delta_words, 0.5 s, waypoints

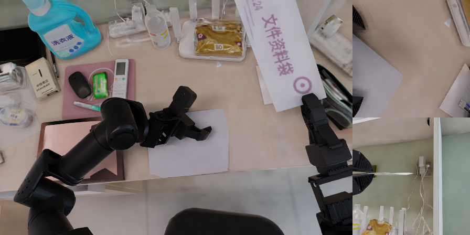R 211 612 218, -26 -21 94, -5 98 20, 2. L -39 882 268, 50 80 34, 67 -12 -73, 94. Camera 882, -13 95 30, 99 13 0

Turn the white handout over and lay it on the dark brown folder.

R right 0 tipaway 0 close 2 L right 7 down 4 near 35 tipnear 1
